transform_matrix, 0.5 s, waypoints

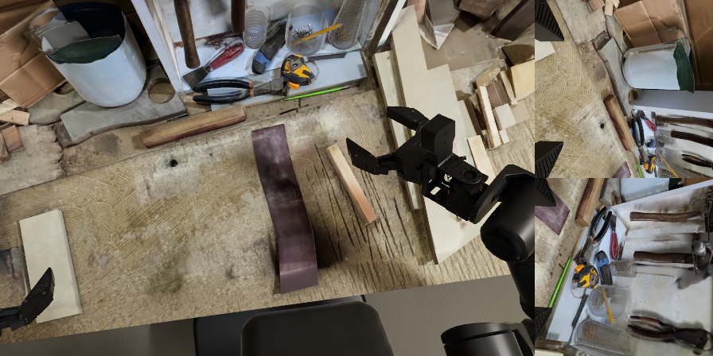R 459 -204 189, 73 48 -49, 52 -85 -6, 108. L 271 448 229, 75 -32 -58, -38 -92 1, 108. Camera 153 32 993, 26 -3 -96, -13 -99 0
right matrix: 0.447 0.518 0.730 0.459 0.212 -0.854 0.476 -0.204 0.869 -0.058 -0.491 0.189; gripper: 0.108
left matrix: 0.536 -0.383 0.753 0.271 -0.214 -0.924 -0.318 0.448 0.817 0.009 -0.577 0.229; gripper: 0.108

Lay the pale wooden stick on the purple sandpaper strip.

right matrix: 0.614 0.436 0.658 0.434 0.220 -0.895 0.388 -0.177 0.758 -0.094 -0.646 0.127
